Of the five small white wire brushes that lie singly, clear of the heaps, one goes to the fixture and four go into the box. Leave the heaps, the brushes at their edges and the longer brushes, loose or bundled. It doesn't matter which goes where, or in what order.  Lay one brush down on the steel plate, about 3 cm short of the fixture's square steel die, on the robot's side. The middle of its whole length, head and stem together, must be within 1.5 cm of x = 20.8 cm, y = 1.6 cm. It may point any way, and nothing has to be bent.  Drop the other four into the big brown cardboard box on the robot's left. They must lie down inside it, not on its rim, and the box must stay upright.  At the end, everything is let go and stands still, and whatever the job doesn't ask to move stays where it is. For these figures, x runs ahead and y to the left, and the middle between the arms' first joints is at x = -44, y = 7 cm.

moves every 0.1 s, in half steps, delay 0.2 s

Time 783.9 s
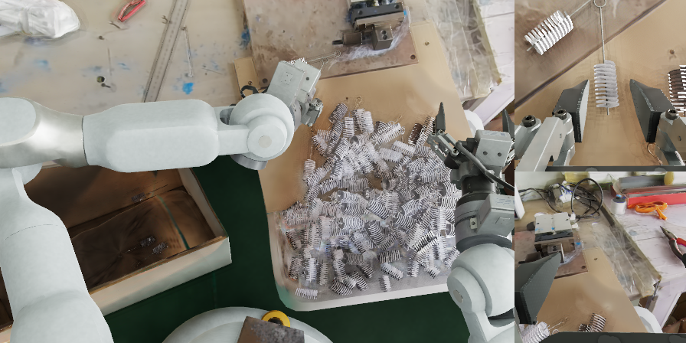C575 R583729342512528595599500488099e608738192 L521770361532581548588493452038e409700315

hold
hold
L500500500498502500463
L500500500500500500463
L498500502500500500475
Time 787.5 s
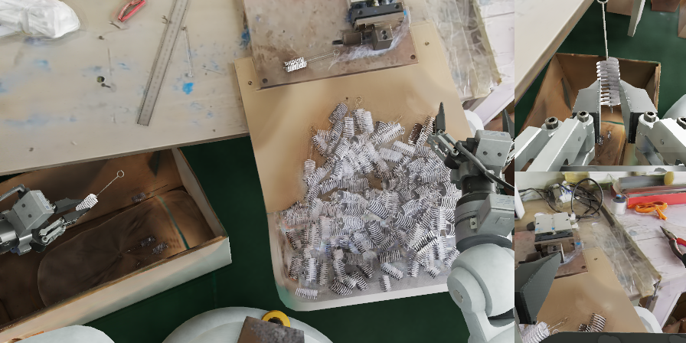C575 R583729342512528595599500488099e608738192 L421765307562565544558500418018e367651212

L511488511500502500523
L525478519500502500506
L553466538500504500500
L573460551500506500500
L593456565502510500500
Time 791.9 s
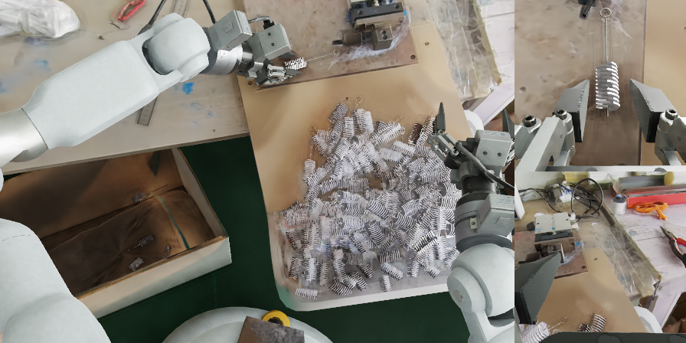C575 R583729342512528595599500488099e608738192 L515769376568570522530501405037e395700306

L498500502500500500475
L498498500500500500484
L500498498500500500484
L502500498500500500484
L502486500
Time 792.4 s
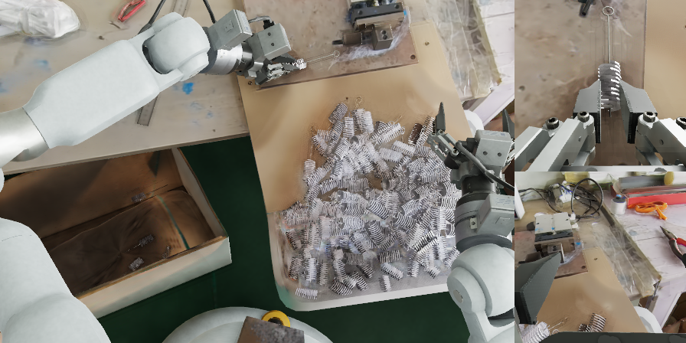C575 R583729342512528595599500488099e608738192 L515769376568570521529500404017e395700307

L502474500
L514448502500502500490
L524434501500504500490
L557428503502510498490e534458534
L581436502502514500490e556456545
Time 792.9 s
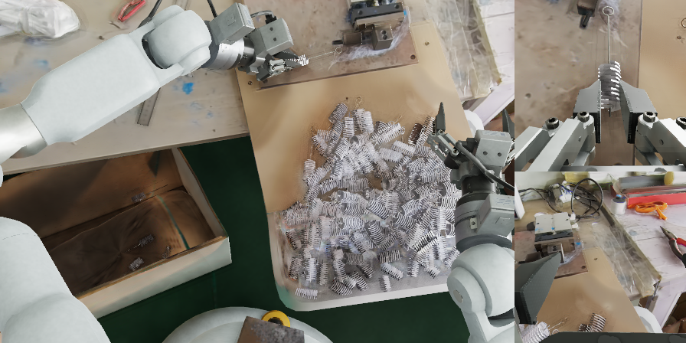C575 R583729342512528595599500488099e608738192 L518761376568571520528500404017e398697309

L593472504502516502490
L594504508500514500490
L566542510498508500490
L542556513500504500490
L515562508e530506510
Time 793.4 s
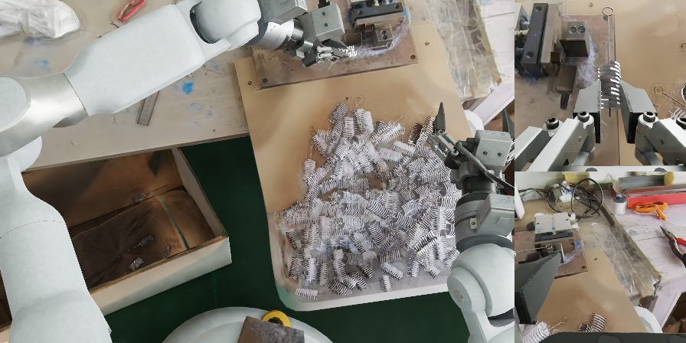C575 R583729342512528595599500488099e608738192 L541755376571570512515501401017e412693318

L508552501e517500506
L499534506
L500526504
L498520502
L498514502
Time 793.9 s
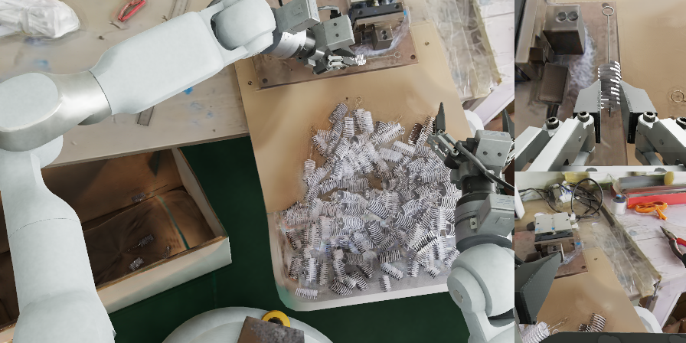C575 R583729342512528595599500488099e608738192 L543766377570570511515501401017e417695320

L500506502e504490503
L500504502e504490503
hold
hold
hold
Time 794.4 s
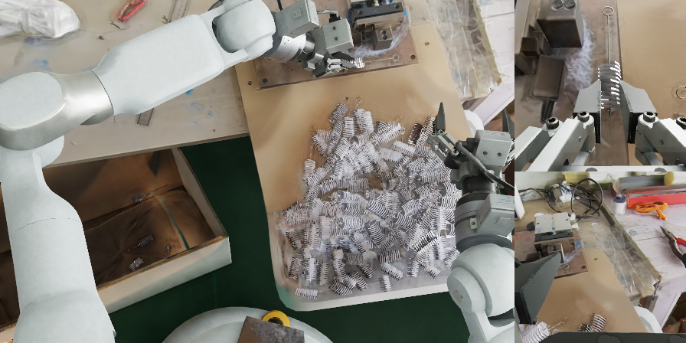C575 R583729342512528595599500488099e608738192 L543768377570570511515500401017e418695320

L500500502500500500516
L500498502500500500516
L498496500500500500513
L498492498
L494476497e492474501
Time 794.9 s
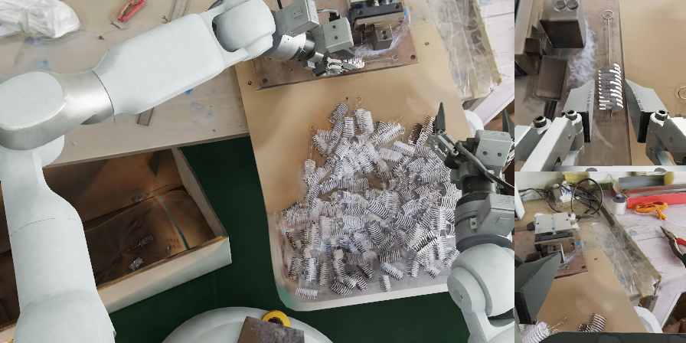C575 R583729342512528595599500488099e608738192 L543768377570570511515501401031e417693320

L489462495e486466502
L475440497
L465428492
L467432492
L474444489
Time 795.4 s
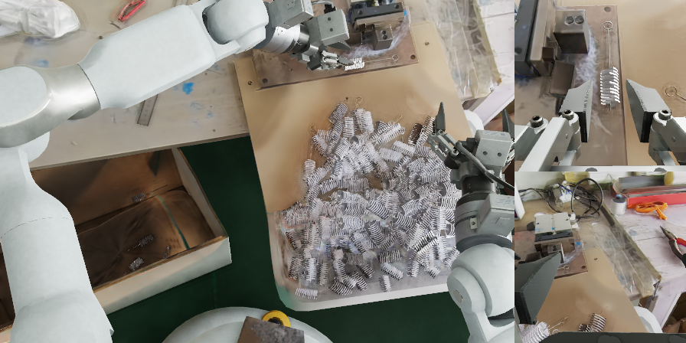C575 R583729342512528595599500488099e608738192 L538757377570571511516500401031e413687319

L482470488
L489480493e490468497
L495492495e498474500
L496496500
hold
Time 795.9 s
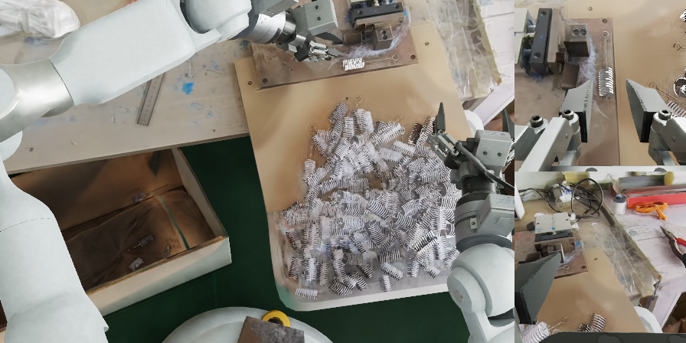C575 R583729342512528595599500488099e608738192 L533748376570570511515500401031e408681317

hold
hold
hold
hold
hold
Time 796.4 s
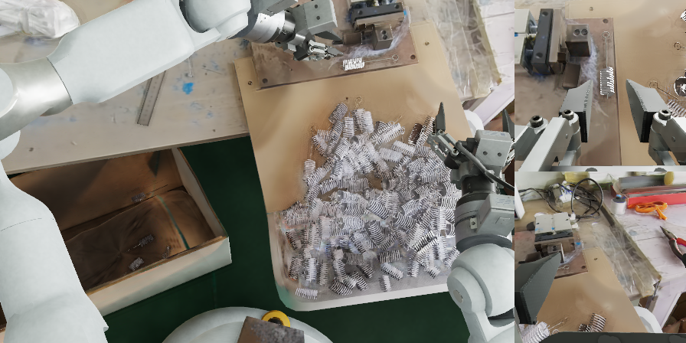C575 R583729342512528595599500488099e608738192 L533748376570570511515500401031e408680317

hold
hold
hold
hold
hold
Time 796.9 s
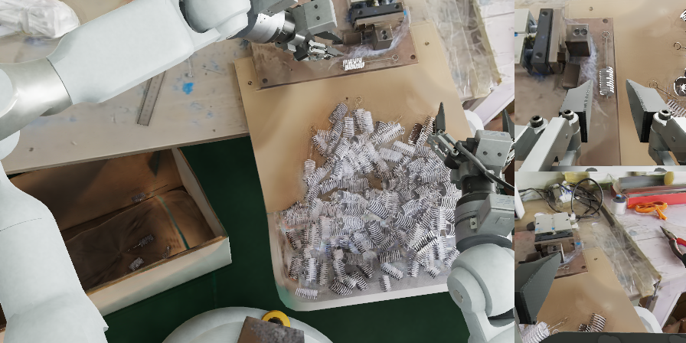C575 R583729342512528595599500488099e608738192 L533748376570570511515500401031e408680317

hold
hold
hold
hold
hold
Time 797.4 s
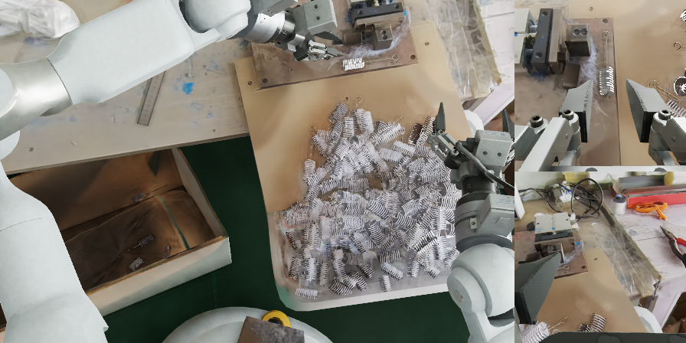C575 R583729342512528595599500488099e608738192 L533748376570570511515500401031e408680317

done
